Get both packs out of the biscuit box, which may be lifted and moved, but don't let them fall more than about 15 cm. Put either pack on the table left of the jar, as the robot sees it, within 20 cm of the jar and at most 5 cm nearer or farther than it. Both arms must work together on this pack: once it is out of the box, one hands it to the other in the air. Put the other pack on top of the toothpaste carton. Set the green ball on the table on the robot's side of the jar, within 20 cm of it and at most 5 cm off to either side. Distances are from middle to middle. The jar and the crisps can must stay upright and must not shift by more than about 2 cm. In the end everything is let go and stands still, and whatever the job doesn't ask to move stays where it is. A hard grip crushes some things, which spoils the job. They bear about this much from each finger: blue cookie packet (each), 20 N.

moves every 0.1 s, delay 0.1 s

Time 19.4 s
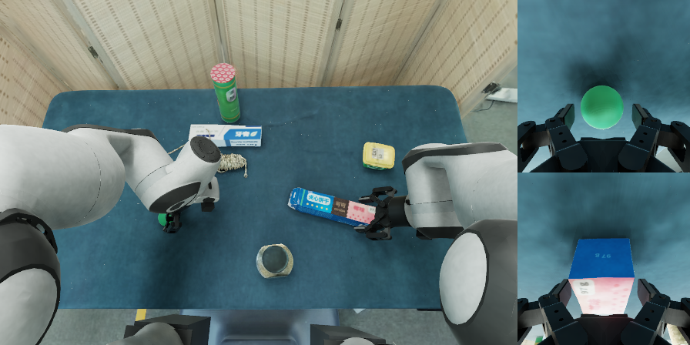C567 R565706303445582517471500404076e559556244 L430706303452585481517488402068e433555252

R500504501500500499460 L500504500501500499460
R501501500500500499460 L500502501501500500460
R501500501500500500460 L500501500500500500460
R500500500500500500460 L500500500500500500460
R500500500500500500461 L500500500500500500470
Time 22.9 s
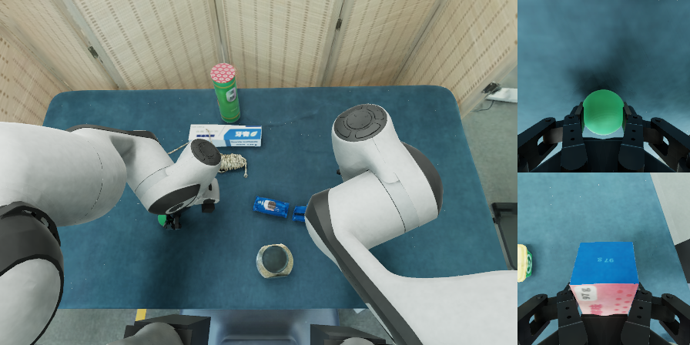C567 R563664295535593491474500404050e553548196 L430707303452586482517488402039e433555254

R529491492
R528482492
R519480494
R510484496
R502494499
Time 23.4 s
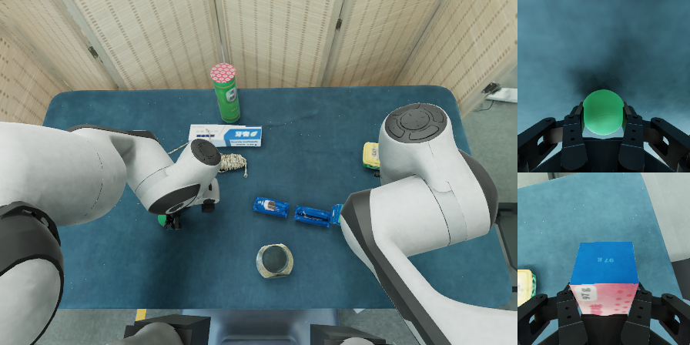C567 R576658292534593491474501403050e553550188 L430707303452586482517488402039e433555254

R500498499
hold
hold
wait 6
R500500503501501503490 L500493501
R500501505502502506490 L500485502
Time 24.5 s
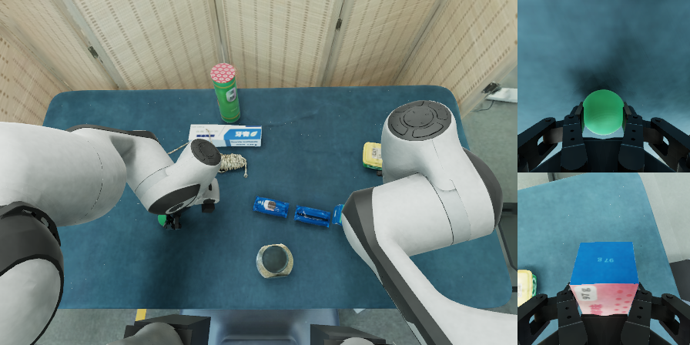C567 R576657291534594491474500404050e554550187 L430707303452586482517488402039e433555252

R501502511506503514490 L511469497499504498490
R500503515508505520490 L523458489499508497490
R501504518510506524490 L541462475499513496490
R499505518510506525490 L550472468498516495490
R498508521511507526490 L555484464497517494490
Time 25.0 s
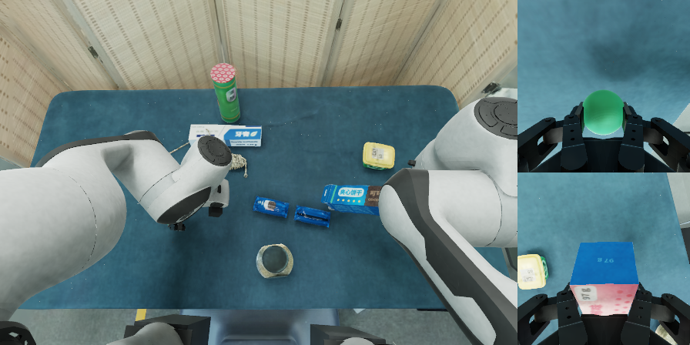C567 R576658298503600502465503406050e559550187 L442693298454588488501487401039e437549233

R499512520511507526490 L553486466498518493490
R500520521511506526490 L553486466498518493490
R499526521511506526490 L553486465498518493490
R501536518508505521490 L554486466497518493490
R502542516507504515490 L553486466498518494490
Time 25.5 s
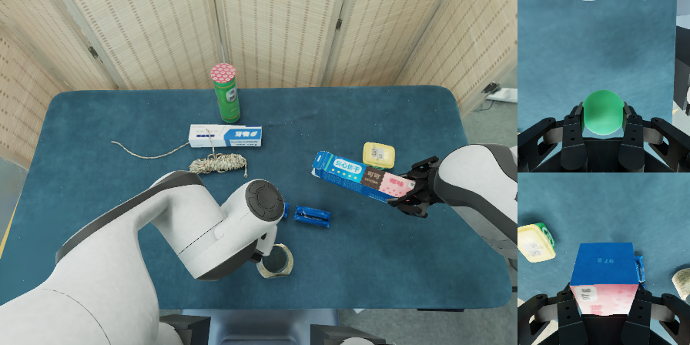C567 R575667307459588523452501412050e569550197 L470686280463593499466485407039e438548212

R501545511504503508490 L552487466498518494490
R502546508502502503490 L553486466498518494490
R502546504 L553489466497517493490
R502545504 L553492466497518493490
R502542503 L546509468498516494490
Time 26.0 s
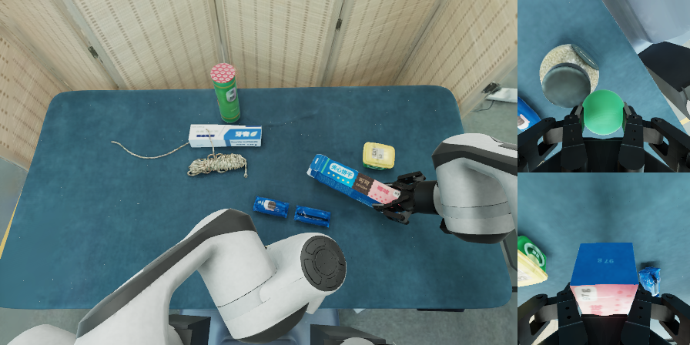C567 R575690310450582529449499414050e563550227 L498680263475597506435488425039e436549205

R502537502 L540524471498513496490
R502528503 L523540482498508497490
R503523502 L513543490499504498490
R501515502 L502540498
R501510501 L500537498
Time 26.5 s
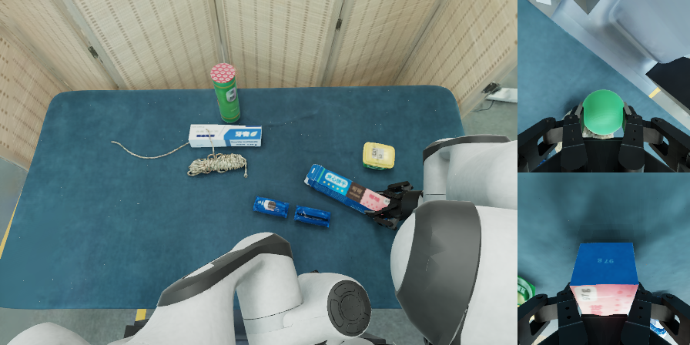C567 R575705310450582529449500414050e551558249 L512695252482598507422490438039e446549219

R501505500 L500528499
R502503500 L499523500
R502502500500500500526 L500513501
R501502501500500500526 L500508501
R501502500500500500526 L501503500
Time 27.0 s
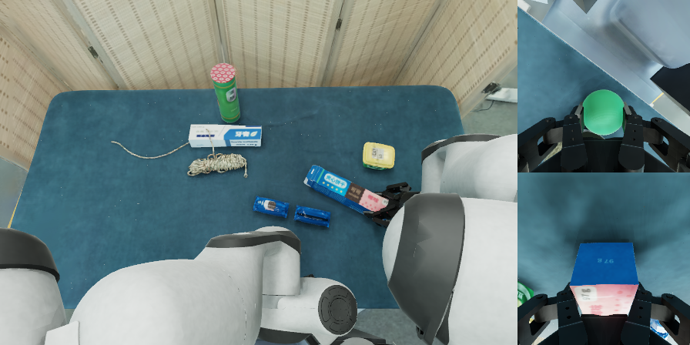C567 R575707310450582529449500414054e551560252 L511707251482598507422490438039e454553236

R501502500500500500518
R501501500500500500509 L501501501500500500529
L501500501500500500529
L501500501500500500529
L500500500500500500521
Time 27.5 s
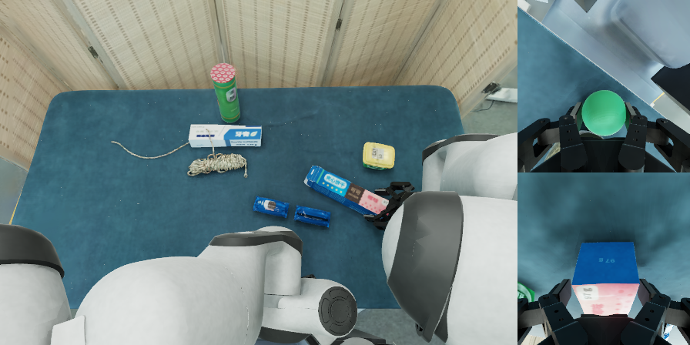C567 R575707310450582529449500414076e551560252 L512708251482598507422491438052e455553236

L499500500500501500511
hold
hold
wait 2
R500492500 L501492501
R500484500 L501485501
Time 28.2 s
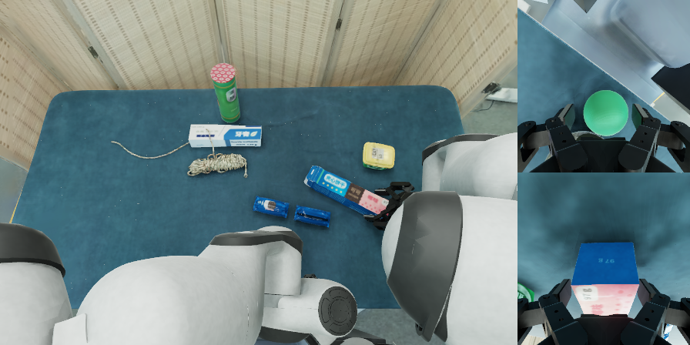C567 R575707310450582529449500414076e552559250 L512708251483598507422491438068e454553234

R494464499500499500500 L501465502
R487452496500498500500 L501452502
R463462491500493500486 L497444511498496495500
R446482487499489499486 L492446519495492491500
R435508484498487498490 L482467532490488484500
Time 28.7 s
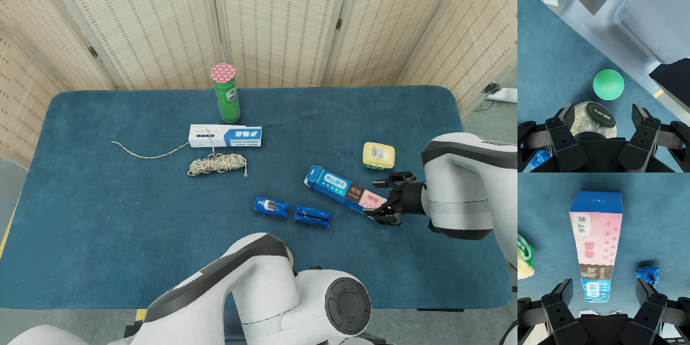C567 R566690309447581526456501410067e561550229 L512687255487599506424494435068e442548213

R436515489499488498500 L478484538488486481500
R445515491500490500500 L477504539488486479500
R453515490500491500500 L478510537489486479500
R469510495501494500500 L482512535489485478500
R480506497 L480513537489485478500
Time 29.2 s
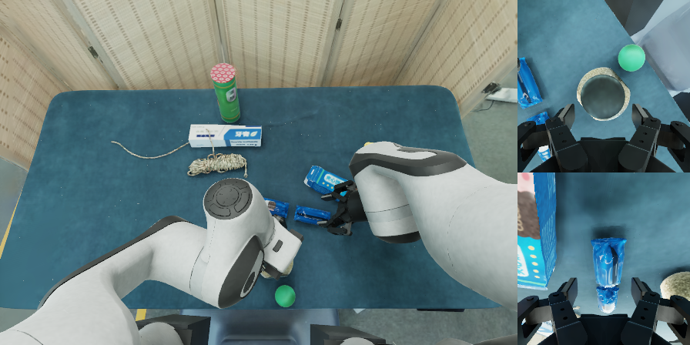C567 R536697303444582513476500403062e554550230 L501682275522597488444502417068e432548212

R495502500 L480513539490485478500
L481512539490485478500
L483511537491487480500
L485509533492489482500
L492506522494493488500
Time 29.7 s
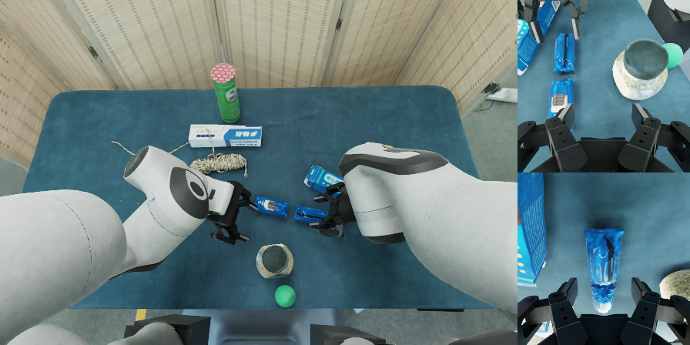C567 R533698303444582513477500403062e552550232 L490688294560579483471502404068e435548231

L495504514497496493500
L500501505498498497500
L501500502
hold
hold
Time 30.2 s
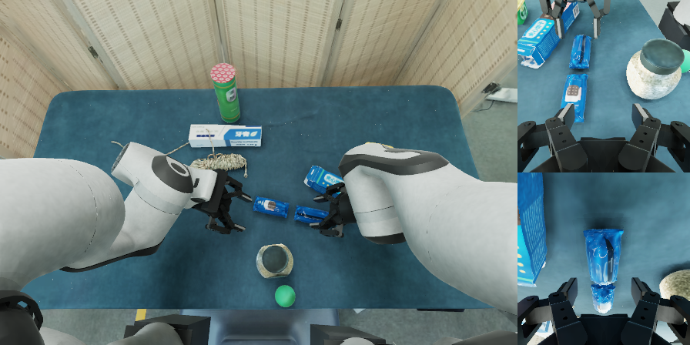C567 R533698303444582514477500403062e552551232 L488690299568572484477500403068e436550239

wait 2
R500504500
R500509500
R501517500
R501522502
R501521503
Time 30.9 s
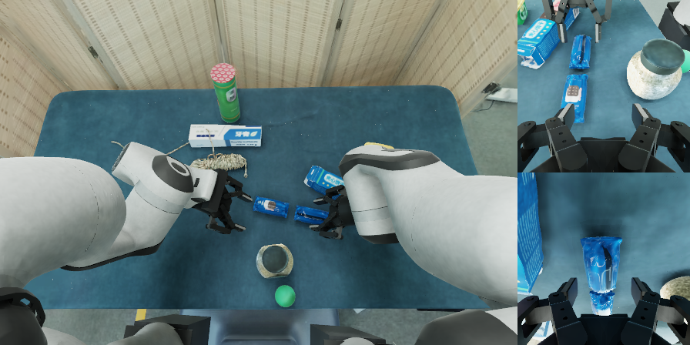C567 R534702302444582514477500403062e549552235 L488690299568572483477500403068e437550240

R501517502500501500500
R500510502
R500506501
R500503501499500501473
R500502501499500501473
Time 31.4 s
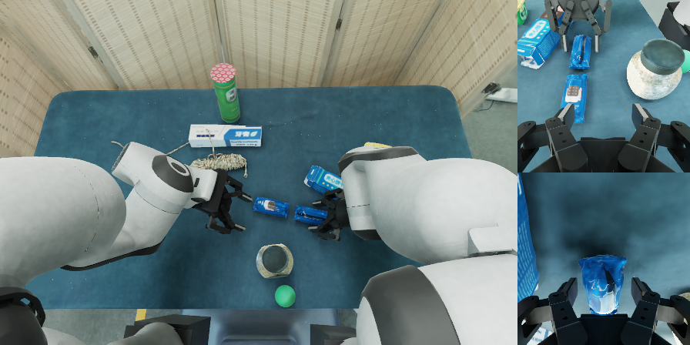C567 R534708302445582514476500403060e543555242 L488690299568572483477500403068e437550240

R500501501500500500477
R500501501500500500486
hold
hold
hold
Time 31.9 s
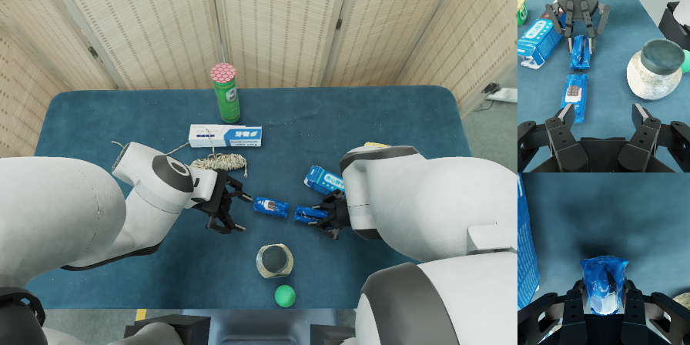C567 R534708303444582514475500403035e543555242 L488690299568572483477500403068e437550240

R500493500
R500485500
R496464505
R493448508
R479452524500499500500
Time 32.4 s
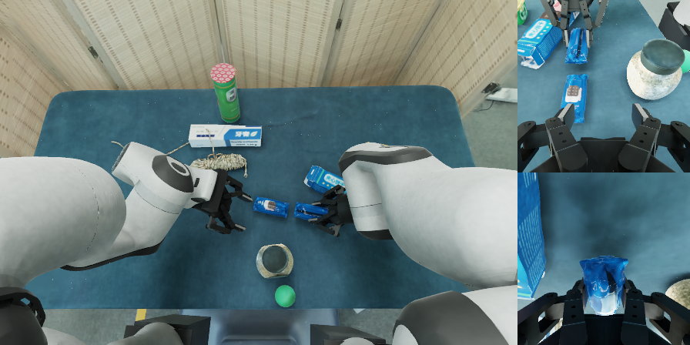C567 R533699304444582514476500403035e547553237 L488690299568572483477500403068e437550240

R468466537499498500500
R459490549498497498500
R457498553499497498500
R459500553 L504502503500501501495
R461499553500499501500 L507504506500501501495
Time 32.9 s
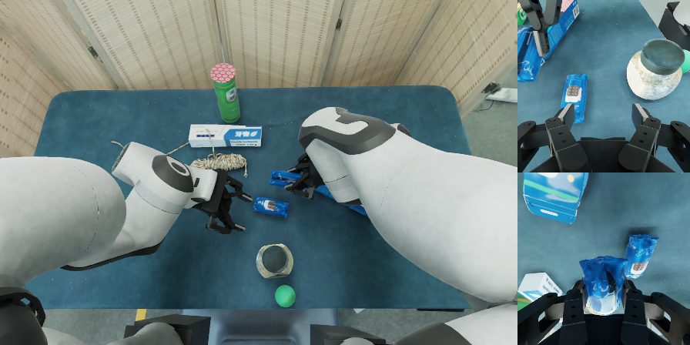C567 R515688325445582512480500402035e543553237 L488690299568572483477500403067e437551241

R459499553500498501500 L515510516
R458500554 L520514522500501500500
R459500554500498500500 L523516525
R460499554 L522515523500502500500
R464499548500498500500 L514509515
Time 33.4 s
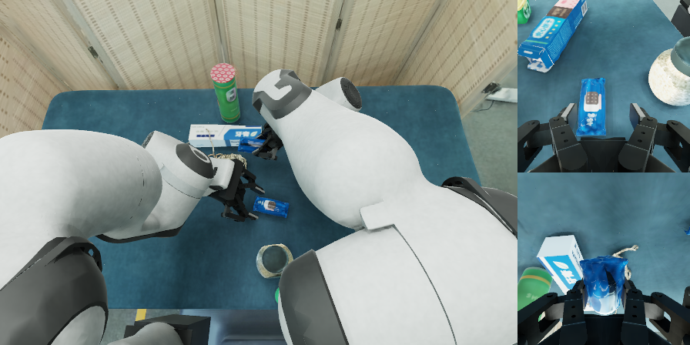C567 R493688352444582510483500401035e528565252 L497696308567572482474499403062e444555250

R469498544 L509506510
R480498529 L503502503
R488497520
R497497507
R500496503
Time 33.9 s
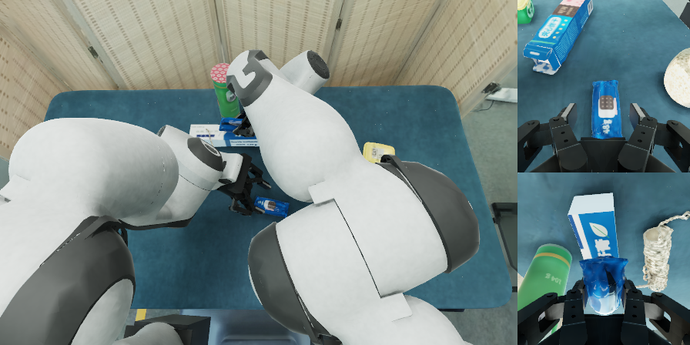C567 R481689368443582509485500401035e522576261 L500698312567572481474500404062e447558255

R502497501
R501497501
R501497501
R501497501
hold
hold
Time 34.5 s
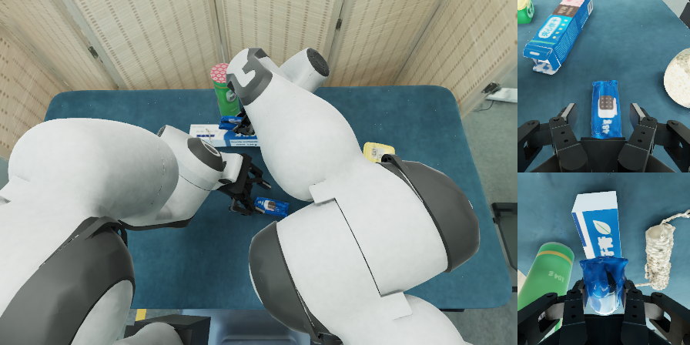C567 R481688368444582509484500401035e522576262 L500698312567572481474500404062e447558255

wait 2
R500503500 L500504499
R500506500 L500508499
R500513501 L501517498500499500500
R500517503 L502522498501498500500
R499516504 L503521499501498500500
R499512504 L503516500500498500500
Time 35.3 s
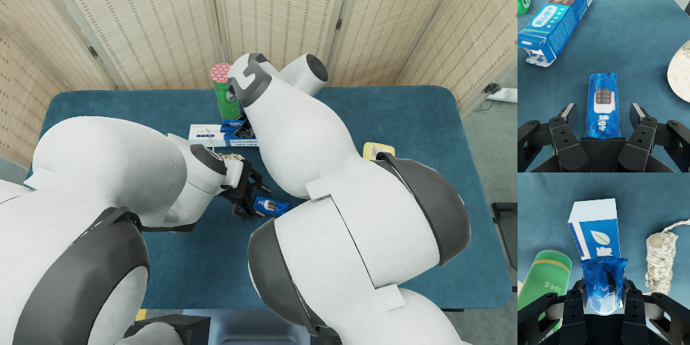C567 R481693368444582508485499401035e521578263 L500704310567572483476499403062e449560258

R499507503 L502509501
R500505502 L501507500
R500503502 L501503500501499499473
R499502502 L501502501501499499473
R499502502500499500527 L500501501500500500476
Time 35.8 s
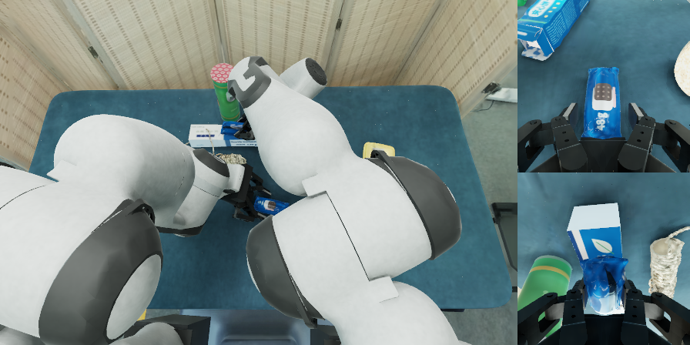C567 R481696368444582508485500401035e521580265 L501708310568572484478500403055e450562261

R499501502500499501527 L500501501500501500486
R500501502500500501523 L500501501500500500495
R501500501500500500514
R500500500500500500506
hold
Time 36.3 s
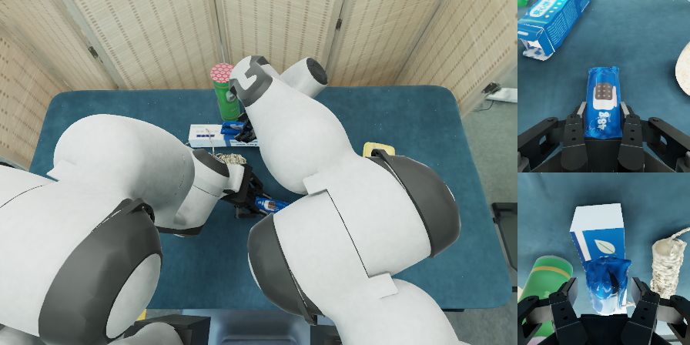C567 R481696369443582508485499401062e521580265 L501708310568572485478500402036e450562261

hold
hold
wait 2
R499494500 L500495500
R499487500 L500490500
R500470497500499499500 L496478501500498500500
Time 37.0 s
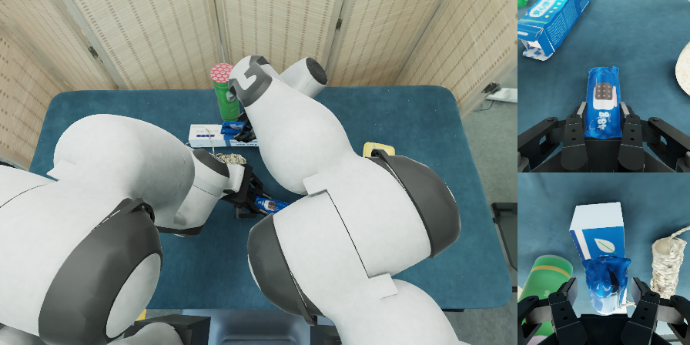C567 R481695369443582508485500401062e522579264 L501708310568572485478500403036e449561260

R502457493500498499500 L491468502500495500500
R504455476500493497500 L480465505500489500500
R506462463500489494500 L474468507499486500500
R507478450500485492500 L469474508500483499500
R506485447501484492500 L468476510500481499500
